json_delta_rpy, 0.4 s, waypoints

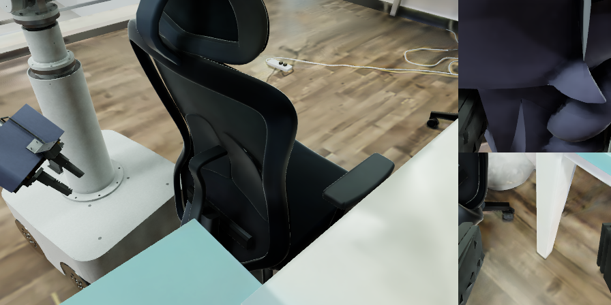R 374 -299 875, 63 34 -70, 48 -88 1, 41. L 98 482 608, 89 -36 -30, -38 -93 -1, 31. Camera 906 -510 1353, -46 62 -64, 80 60 0

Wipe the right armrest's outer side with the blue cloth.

{"right": {"position": {"x": 0.1, "y": -0.1, "z": -0.2}, "grip": 0.50}, "left": {"position": {"x": 5.6, "y": -1.4, "z": -0.2}, "rotation": {"roll": 0.0, "pitch": 0.1, "yaw": 0.0}, "grip": 0.00}}
